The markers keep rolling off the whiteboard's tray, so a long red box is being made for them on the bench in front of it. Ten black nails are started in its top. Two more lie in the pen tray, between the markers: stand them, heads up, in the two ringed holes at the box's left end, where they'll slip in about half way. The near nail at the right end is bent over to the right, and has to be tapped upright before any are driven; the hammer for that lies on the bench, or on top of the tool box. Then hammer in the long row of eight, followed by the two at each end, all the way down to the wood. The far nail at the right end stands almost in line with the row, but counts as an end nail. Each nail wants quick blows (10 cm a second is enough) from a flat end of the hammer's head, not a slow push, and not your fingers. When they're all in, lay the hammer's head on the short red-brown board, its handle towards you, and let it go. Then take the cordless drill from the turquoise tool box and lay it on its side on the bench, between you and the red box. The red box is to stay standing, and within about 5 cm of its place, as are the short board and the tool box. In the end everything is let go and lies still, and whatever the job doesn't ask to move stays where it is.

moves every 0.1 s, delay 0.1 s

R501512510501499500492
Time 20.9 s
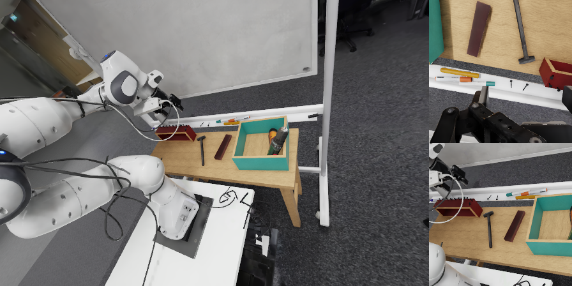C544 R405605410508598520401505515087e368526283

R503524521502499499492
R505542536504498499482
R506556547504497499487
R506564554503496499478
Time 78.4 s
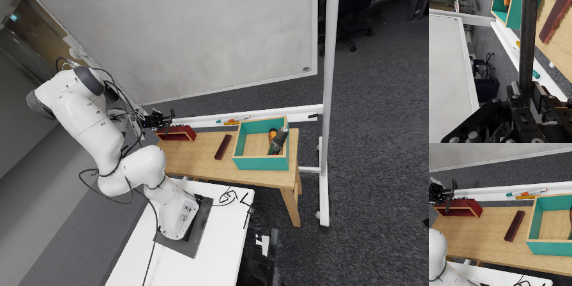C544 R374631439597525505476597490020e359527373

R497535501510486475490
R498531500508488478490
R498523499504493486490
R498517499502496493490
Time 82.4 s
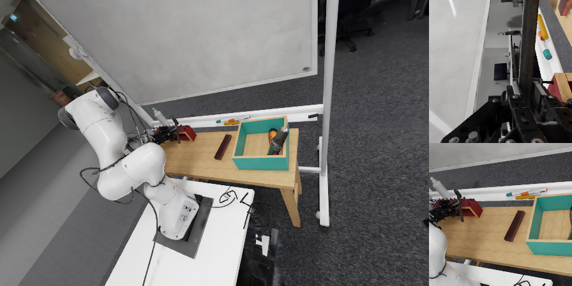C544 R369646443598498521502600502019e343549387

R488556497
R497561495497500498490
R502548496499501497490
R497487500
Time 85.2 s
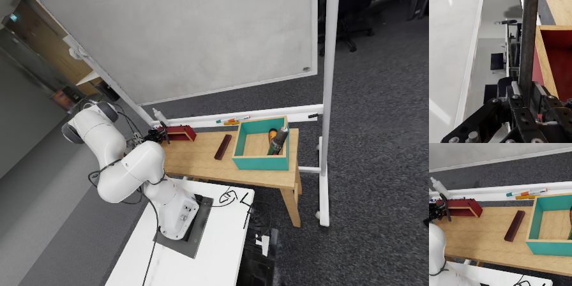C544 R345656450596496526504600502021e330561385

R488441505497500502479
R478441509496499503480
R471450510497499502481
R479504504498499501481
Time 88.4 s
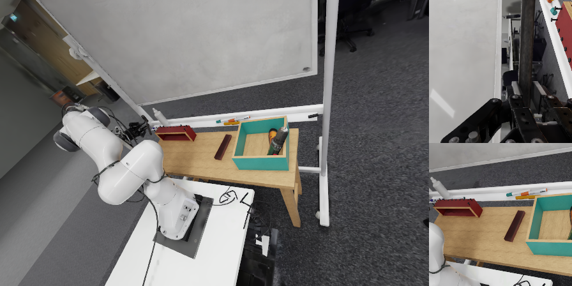C544 R321632457596498529502600499019e324560378

hold
hold
hold
hold
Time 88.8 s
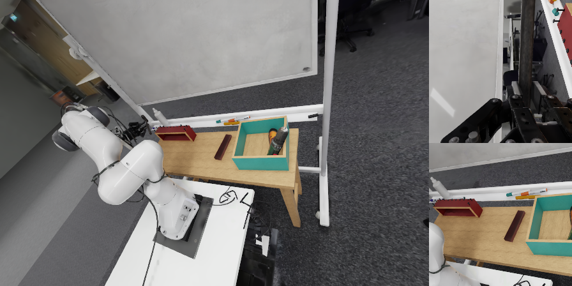C544 R322632456596497529503600499019e324560377

hold
hold
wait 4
R496510494494500508490
R493518487488501516490
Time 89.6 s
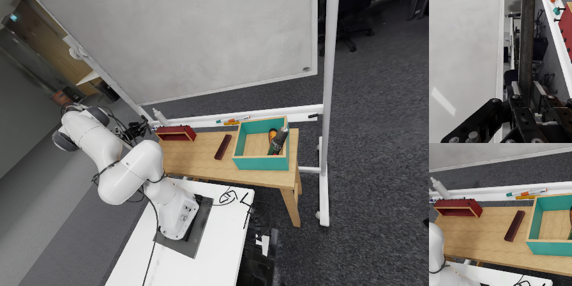C544 R321632457595498530503600499019e325558377

R489528477480502525490
R487533469474503531490
R489534467472503535490
R492535466472503536490
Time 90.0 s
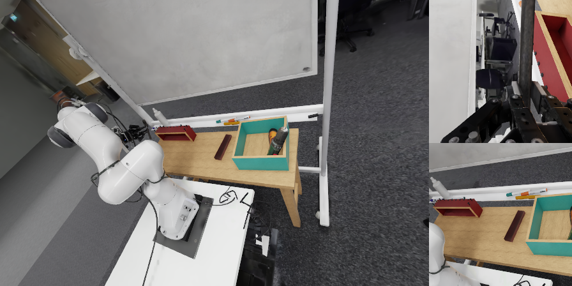C544 R316641451593527526478595479019e330552377

R497536467473503538490
R500538466475503538490
R504540467477503539490
R507540466479504540490
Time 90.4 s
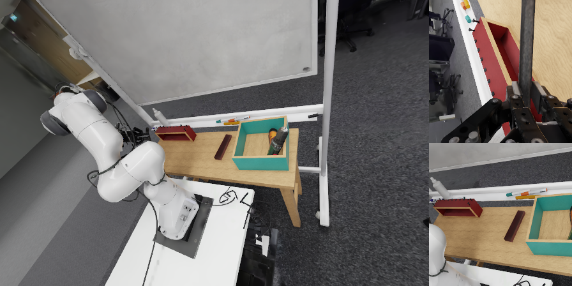C544 R315653444576564512445572457019e342540378

R510540466481504541490
R511539467483505542490
R511538469485505540490
R509536470486505537490
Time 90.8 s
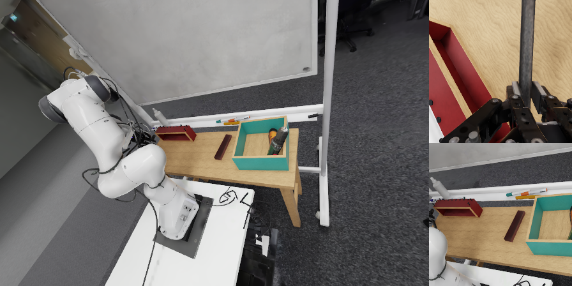C544 R318668437544590495422535449019e356532379

R504537477490504527490
R499538483494503519490
R492531489497503511490
R486527493498502508490
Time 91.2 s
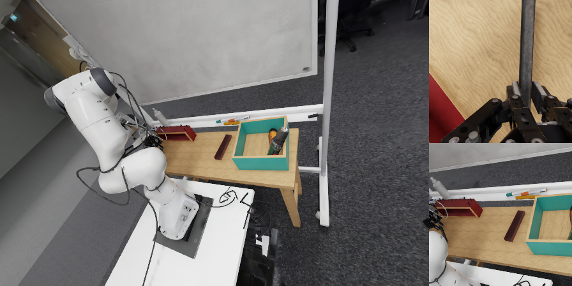C544 R323679431525596486416515448019e363531380

R485522498499502506490
R487519502499502505490
R489513504500503504490
R491508506500503503490
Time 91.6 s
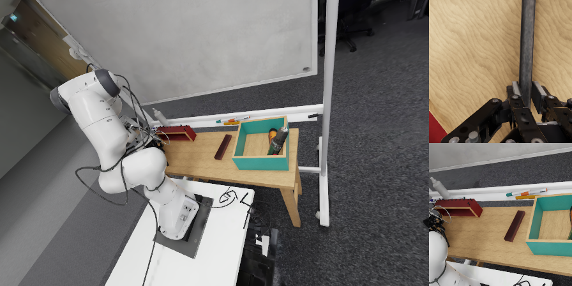C544 R321684429522596485415511448019e363533383

R491505507501502502490
R491503507501502502490
R491503508501502502490
R491503508501502502490
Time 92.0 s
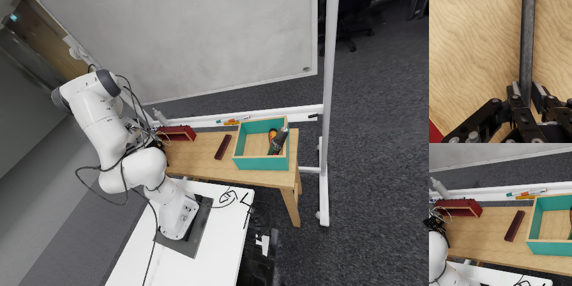C544 R321685429522596485415511448019e363534384

R491503507501502502490
R493503504
R495503502
R498502500
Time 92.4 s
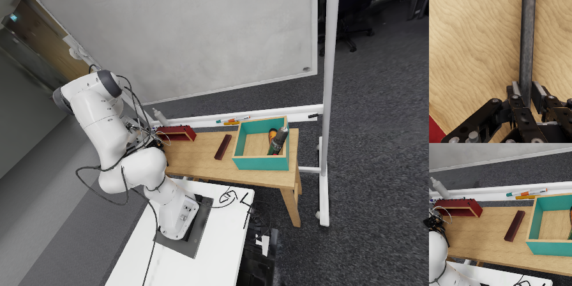C544 R320686431520597485415510449019e363535384

R499500499
hold
R500498499
R500498499
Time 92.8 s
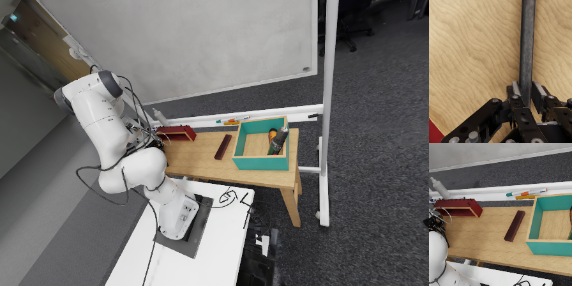C544 R319686431520597485414510450019e363535385

R500498499
R500498499
R500498499
R500498499
R500498499
R501498499
R501498499
R502498499
R502498499500500500514
R502498499500500500512
R502499499500500500512
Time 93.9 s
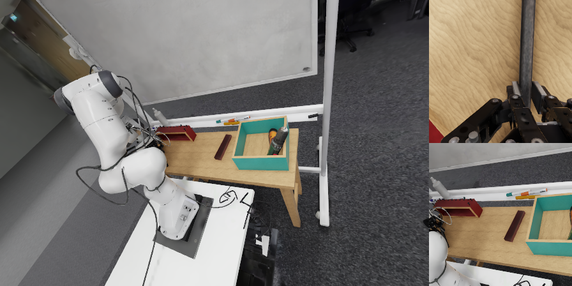C544 R319686431520597485414510450027e363535385

R502500498
R502502496
R502504496
R502503496
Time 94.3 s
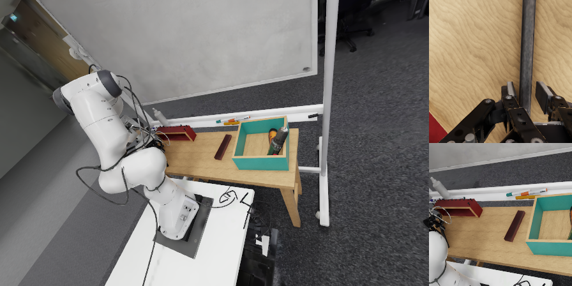C544 R319685431520597486414510450031e363534384

R501502498
hold
hold
R498501501
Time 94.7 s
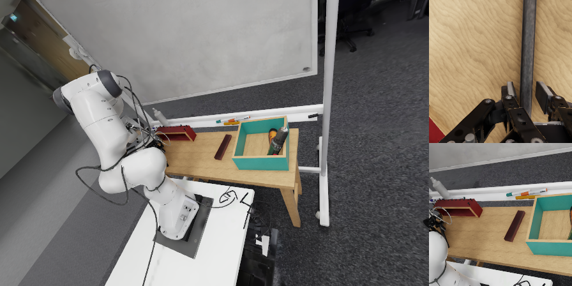C544 R320685430520597485414510450031e363534384

R498502501502500504500
R497503502505500508500
R498504502508500511500
R500503501510500513500
R503501501510499512500
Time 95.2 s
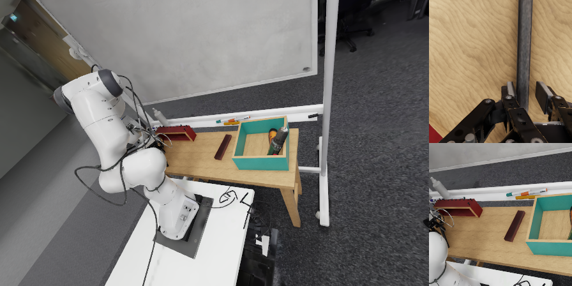C544 R317687431510599490413504451031e365534384

R504500501510498511500
R505499501507498507500
R505499501505498503500
R504499501503499500500
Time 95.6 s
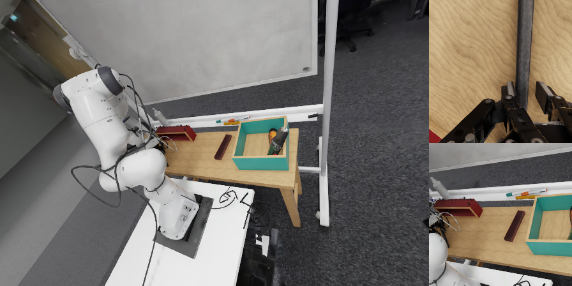C544 R317687431500600497413499452031e367532383

R504499502
R504499502
R504499502
R503499502
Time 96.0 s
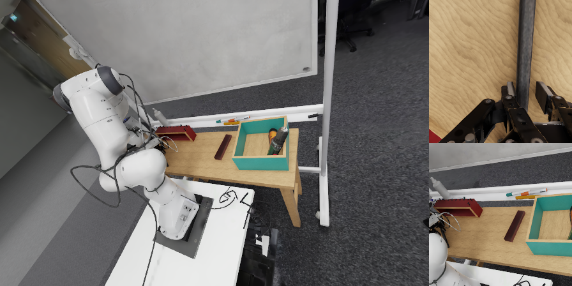C544 R318687431500600498413499451031e367532383

R501499501
hold
R499499500501500500468
R499499500500500500468
